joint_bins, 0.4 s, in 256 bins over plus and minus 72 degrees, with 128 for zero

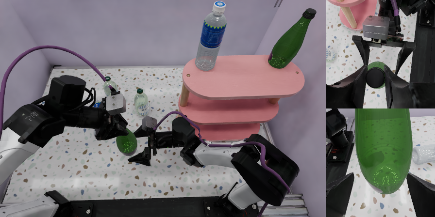R joints 44 90 32 53 -47 0, 192 55 170, -1 100 -5, 100 1 -6, 86. L joints -34 68 75 -47 38 27, 201 60 299, 15 -85 -51, -98 -18 1, 28. Camera -84 -36 838, 55 -3 -84, -4 -100 2

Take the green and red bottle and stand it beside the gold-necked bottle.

130 130 131 127 127 128 255 128 128 128 128 128 128 0
